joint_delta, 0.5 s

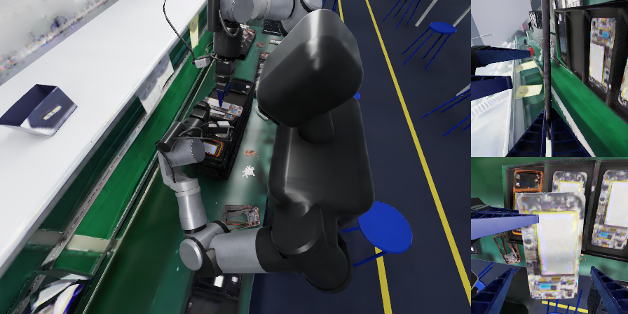R joints -98 -101 60 -115 -125 88 -45, 298 -244 403, 14 26 -96, 2 -97 -26, 91. L joints -56 20 -32 -103 79 51 -145, 354 -214 383, 1 -97 -26, 15 26 -95, 7. Camera 127 285 884, 12 -50 -86, -97 -23 0

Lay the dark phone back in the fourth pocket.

R519502513486510471489501 L500500500500500500500493
